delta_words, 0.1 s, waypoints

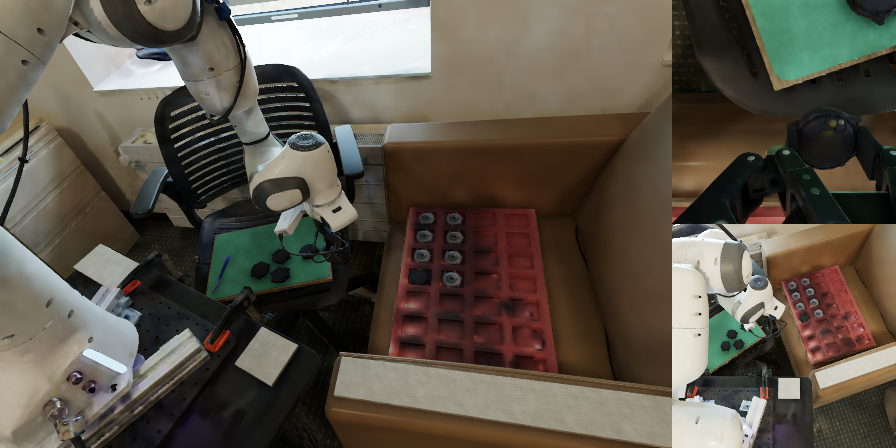R -130 749 631, 1 100 1, 23 -1 97, 46. Camera 545, -13 71 70, 98 19 0

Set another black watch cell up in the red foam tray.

R right 30 up 10 near 30 tipaway 0 close 40
